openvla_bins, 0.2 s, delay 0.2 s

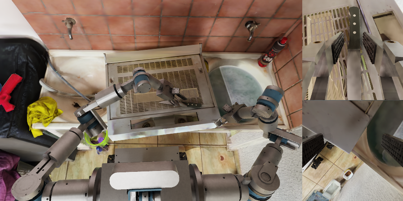R 369 80 1015, -6 12 99, 75 -65 12, 92. L 183 8 1050, 66 35 67, -11 92 -38, 33. Camera 1133, 1 -39 -92

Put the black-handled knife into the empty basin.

128 128 128 128 128 128 252 130 130 130 128 128 128 98
